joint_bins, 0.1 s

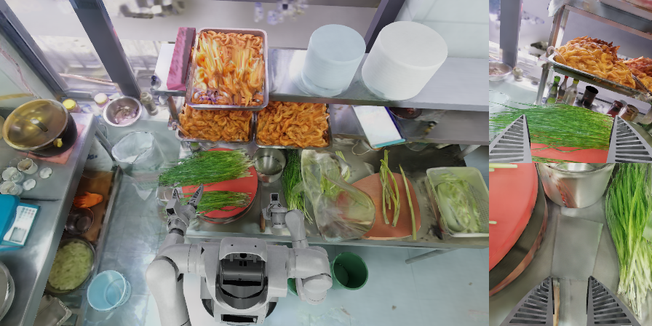R joints -88 -11 -9 -129 68 -79 -63, 366 -145 101, 41 3 -91, 7 -100 0, 50. L joints 141 -16 -10 -167 -17 32 -12, 355 251 371, 93 -3 -38, 9 -95 30, 119. Camera -145 6 1602, 46 0 -89, 4 -100 2

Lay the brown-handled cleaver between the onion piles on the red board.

127 131 125 130 122 132 128 96 128 128 128 128 128 128 128 253
